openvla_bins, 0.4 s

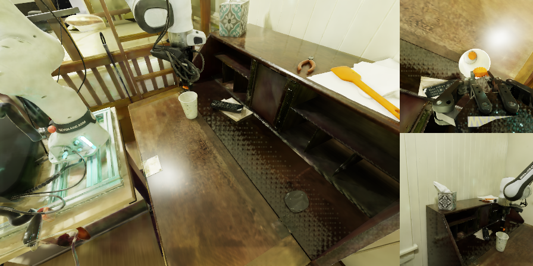R -55 -211 712, 6 67 74, -76 -45 47, 31. Camera 526, -8 -69 -72

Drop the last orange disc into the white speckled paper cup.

128 129 128 128 128 128 1
